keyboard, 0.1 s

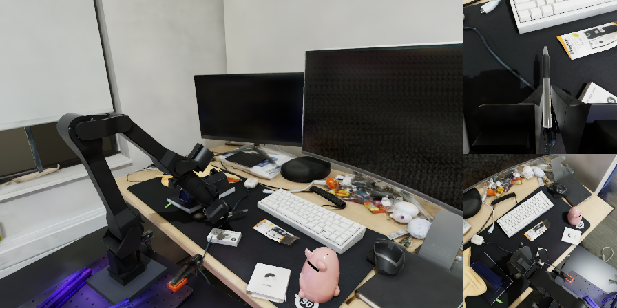R -43 462 763, 58 79 22, 34 2 -94, 8. Camera 508, -2 33 94, 100 5 0

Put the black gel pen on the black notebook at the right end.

> r1 x5
